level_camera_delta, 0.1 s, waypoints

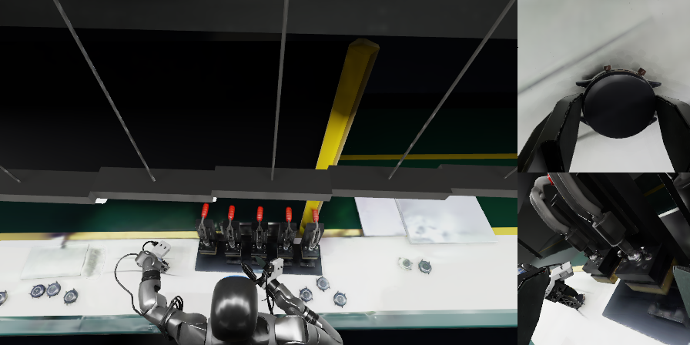R -23 1028 319, -67 2 74, 56 67 49, 81. L -396 1197 350, 8 99 14, 87 0 -49, 50. Camera 1213, 0 82 57, 100 -1 0

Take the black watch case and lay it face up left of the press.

R500499499500500500501 L501500500500500500515
